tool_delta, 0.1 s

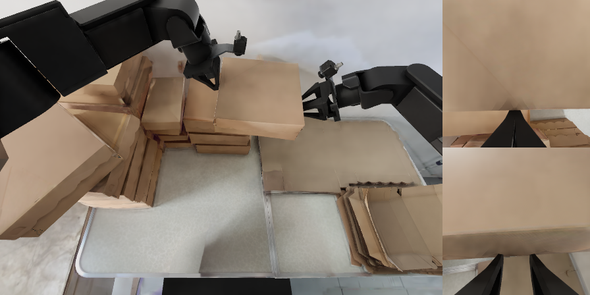R 205 404 357, -82 56 12, 15 1 99, 30. L -17 357 388, 34 94 -4, -10 0 -99, 0. Base. Camera 692, 0 86 50, 100 0 0

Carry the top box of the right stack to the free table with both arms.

R511492502502503498501 L515508504499503503500
